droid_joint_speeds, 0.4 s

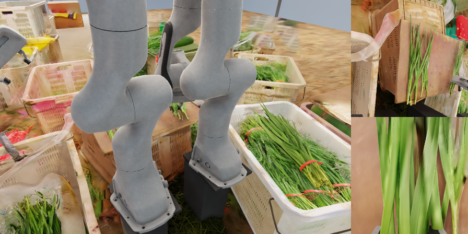R joints -5 8 -1 -168 -2 175 62, 325 -182 53, 0 0 -100, -35 -94 0, 25. L joints 3 -8 40 -125 -22 96 88, 366 393 344, 5 -57 -82, 8 -82 57, 78. Camera -476 284 603, 72 -42 -55, -50 -86 0

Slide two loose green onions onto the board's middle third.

[0.01, 0.00, 0.00, 0.00, 0.01, 0.00, 0.00, 0.69, 0.00, 0.00, 0.00, 0.00, 0.00, 0.00, 0.00, 0.00]
